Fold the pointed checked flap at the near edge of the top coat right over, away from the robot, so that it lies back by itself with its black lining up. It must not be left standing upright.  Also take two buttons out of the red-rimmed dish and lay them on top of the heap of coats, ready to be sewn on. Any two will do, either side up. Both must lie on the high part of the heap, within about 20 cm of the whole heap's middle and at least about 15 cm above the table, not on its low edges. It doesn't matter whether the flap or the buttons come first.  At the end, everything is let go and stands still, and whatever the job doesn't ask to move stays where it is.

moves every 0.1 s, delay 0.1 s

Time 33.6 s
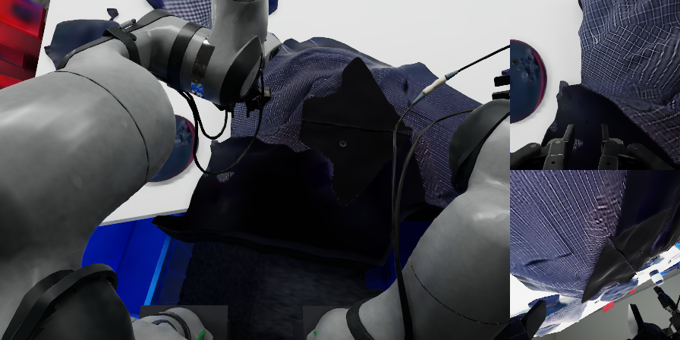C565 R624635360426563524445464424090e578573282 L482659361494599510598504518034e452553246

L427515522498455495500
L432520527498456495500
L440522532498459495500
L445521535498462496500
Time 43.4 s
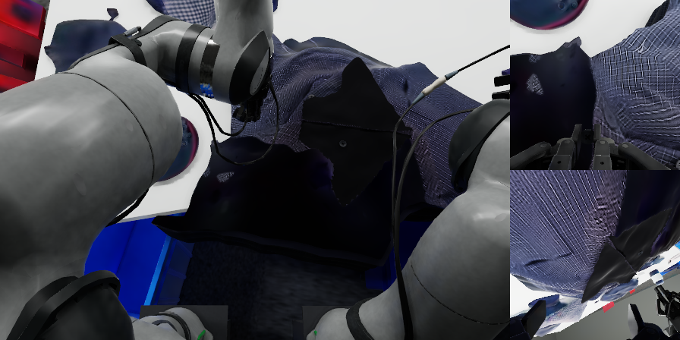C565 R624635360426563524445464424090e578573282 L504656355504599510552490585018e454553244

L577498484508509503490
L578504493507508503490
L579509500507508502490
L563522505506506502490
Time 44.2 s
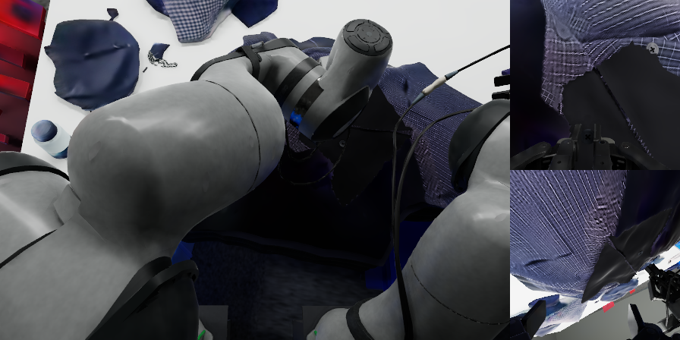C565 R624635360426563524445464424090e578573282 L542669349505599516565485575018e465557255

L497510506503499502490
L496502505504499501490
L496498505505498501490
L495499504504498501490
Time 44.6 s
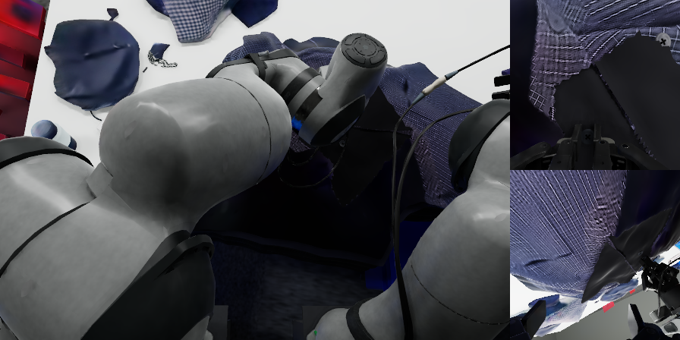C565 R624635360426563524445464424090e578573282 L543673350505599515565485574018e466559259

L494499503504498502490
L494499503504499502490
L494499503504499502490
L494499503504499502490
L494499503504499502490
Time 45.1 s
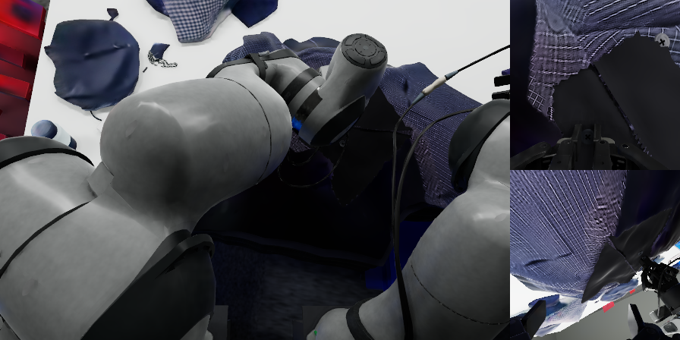C565 R624635360426563524445464424090e578573282 L543673350504599516565485575018e467559259

L495499502503499501490
L495499501
L495499501
L495499501
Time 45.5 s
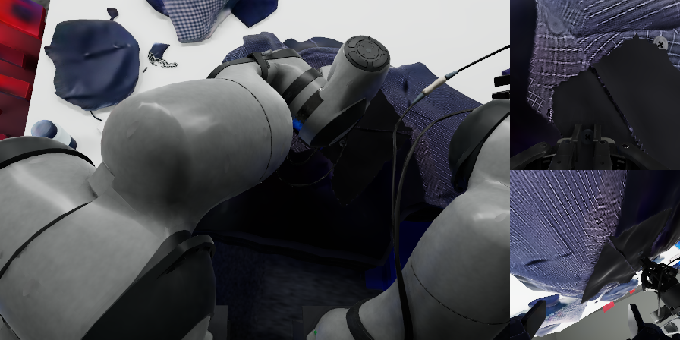C565 R624635360426563524445464424090e578573282 L543673350503598517565485575018e467559259

L495498501502500500516
L495498501502500500516
L495498501502500500516
L495498499501499501508
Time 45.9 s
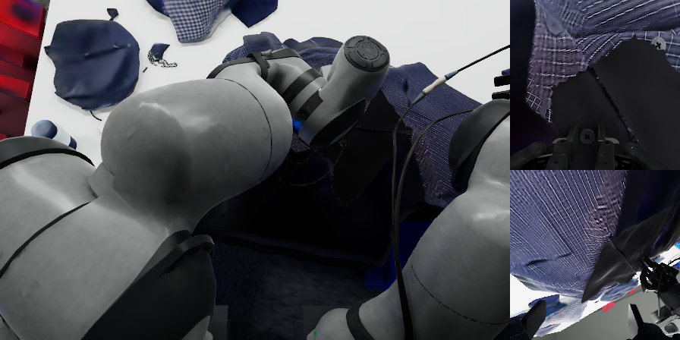C565 R624635360426563524445464424090e578573282 L543673351504598518565484574034e467559259

L495498498
L495498498
L495485498
L495472498
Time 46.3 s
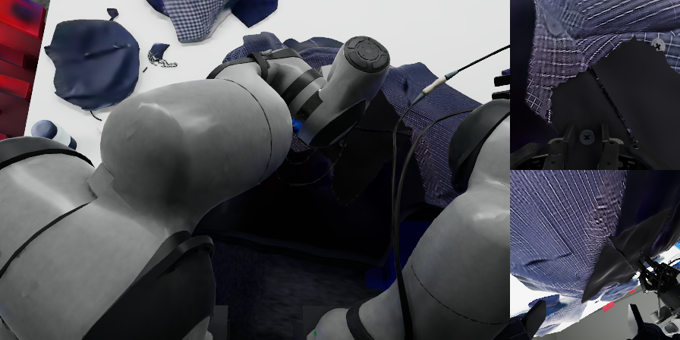C565 R624635360426563524445464424090e578573282 L543673351504598518564484575034e466558258

L489453497
L485435495
L469431492500501500517
L454434489499502499517
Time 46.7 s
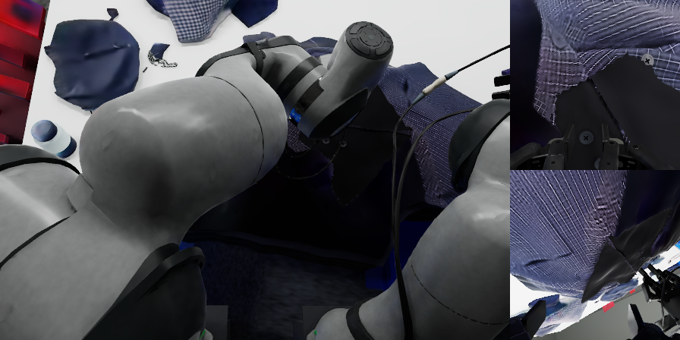C565 R624635360426563524445464424090e578573282 L539662353502598520563483576034e463557253

L439446486498502499532
L429457483498502499520
L426465480498501499529
L428469478498502498517
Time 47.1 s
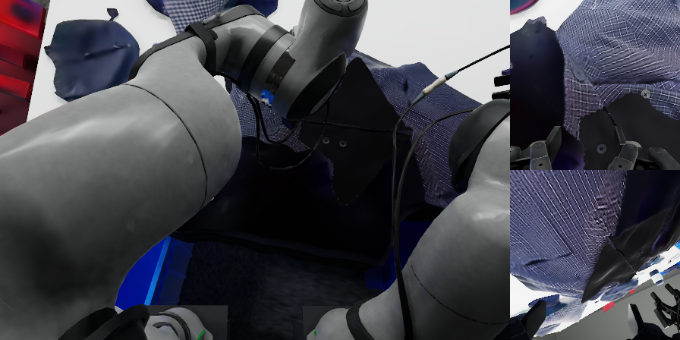C565 R624635360426563524445464424090e578573282 L519648353501598520563484576067e456553242

L438472478498502498524
L447474478498502498512
L469480480498502498510
L487487482498503497500
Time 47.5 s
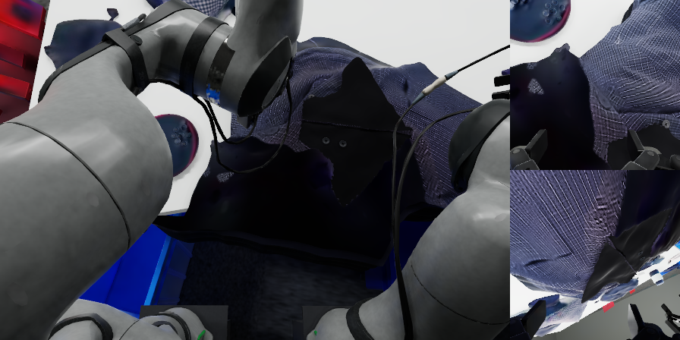C565 R624635360426563524445464424090e578573282 L500642351500598520563484576090e450552232

L500492484498503497500
L505495486498503498500
L506494488498503498500
L506493489498503498500
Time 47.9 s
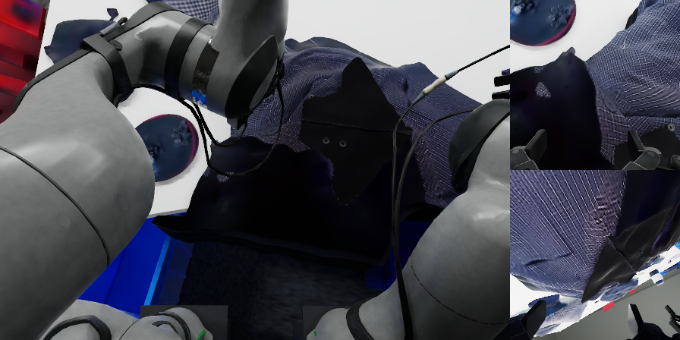C565 R624635360426563524445464424090e578573282 L499641350501598520563484576090e449552229

L505493490499502498500
L502493492
L500495495
L498498498
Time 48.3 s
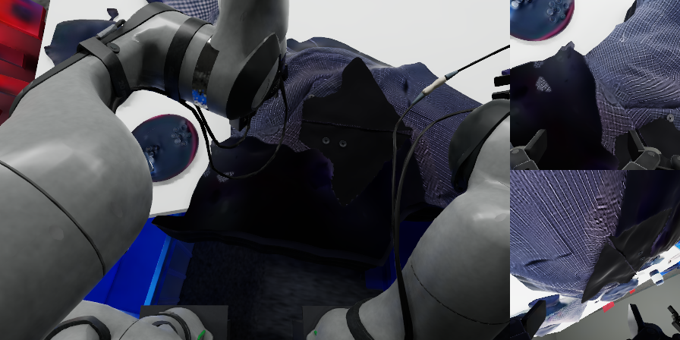C565 R624635360426563524445464424090e578573282 L501639347503598519564484575090e448552228

L498501500
L499503501
L500503502
L501502502
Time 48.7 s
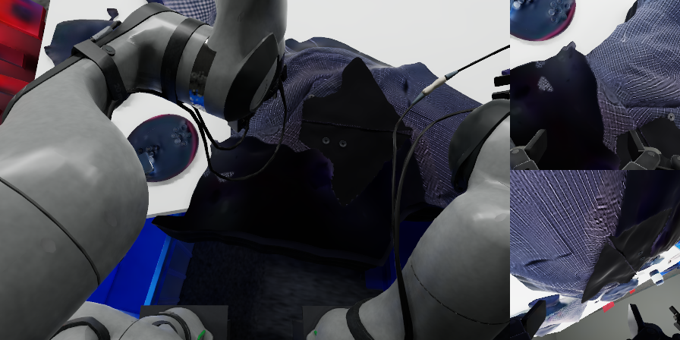C565 R624635360426563524445464424090e578573282 L500639347503598519564484575090e448553227

L501501502
L502500503
L501500503
L501500503
L501500503
L502500503
L501500502
L501501502
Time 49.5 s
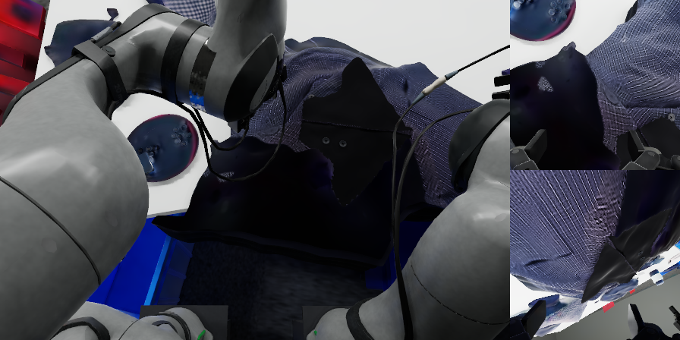C565 R624635360426563524445464424090e578573282 L500639347503598519564484575090e448553227

L501501502
hold
hold
hold
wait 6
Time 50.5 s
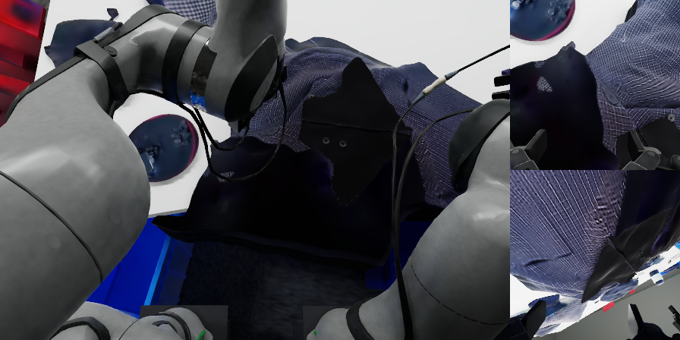C565 R624635360426563524445464424090e578573282 L500640347503598519564484575090e448552227

hold
hold
hold
hold
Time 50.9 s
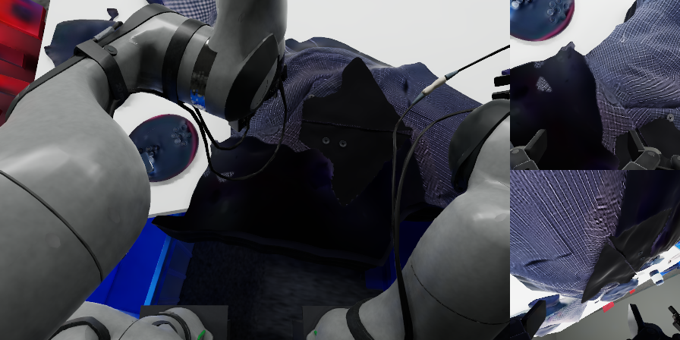C565 R624635360426563524445464424090e578573282 L500640348503598519564483575090e448552227

done
